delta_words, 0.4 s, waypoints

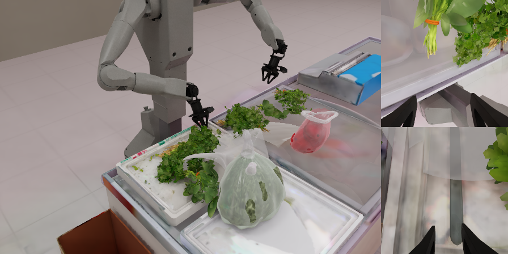R 76 1044 1527, 36 87 -34, -68 0 -73, 29. L 466 928 1858, -37 81 -45, -70 -56 -45, 57. Base. Camera 1082, 0 56 83, 100 0 0

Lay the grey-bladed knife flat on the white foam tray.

R left 16 up 39 away 15 tipaway 1 ccw 4 tipleft 1 open 1 L right 0 tipaway 0 open 1
